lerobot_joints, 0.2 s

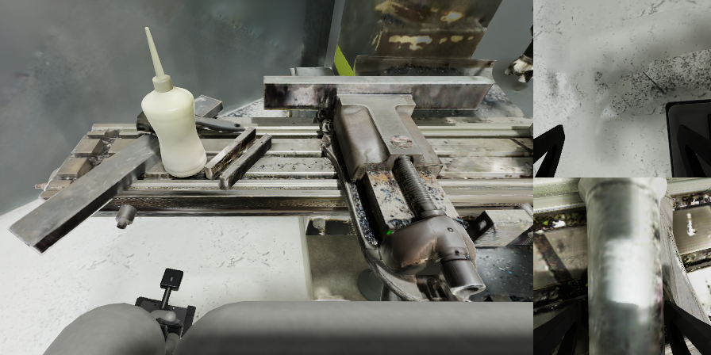R joints -87 70 -95 -70 97 39 3, 457 -537 23, 42 -26 -87, -21 -96 19, 65. L joints 52 31 13 -132 2 47 -3, 279 308 -360, 47 16 -87, -9 -97 -23, 89. Torso joints 700. Base. Camera 63 61 362, 69 0 -72, 0 -100 1
{"right_j1.pos": -87.3, "right_j2.pos": 70.3, "right_j3.pos": -94.6, "right_j4.pos": -69.8, "right_j5.pos": 97.2, "right_j6.pos": 38.6, "right_j7.pos": 3.1, "right_grip.pos": 72, "left_j1.pos": 52.2, "left_j2.pos": 31.1, "left_j3.pos": 12.7, "left_j4.pos": -131.9, "left_j5.pos": 2.1, "left_j6.pos": 46.8, "left_j7.pos": -2.7, "left_grip.pos": 99, "t1.pos": 700.1, "forward.pos": 0.0, "left.pos": 0.0, "turn_left.pos": 0.0}

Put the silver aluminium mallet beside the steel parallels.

{"right_j1.pos": -87.3, "right_j2.pos": 70.4, "right_j3.pos": -94.6, "right_j4.pos": -69.8, "right_j5.pos": 97.0, "right_j6.pos": 38.5, "right_j7.pos": 3.2, "right_grip.pos": 26, "left_j1.pos": 52.2, "left_j2.pos": 31.1, "left_j3.pos": 12.7, "left_j4.pos": -131.9, "left_j5.pos": 2.1, "left_j6.pos": 46.8, "left_j7.pos": -2.7, "left_grip.pos": 99, "t1.pos": 700.1, "forward.pos": 0.0, "left.pos": 0.0, "turn_left.pos": 0.0}
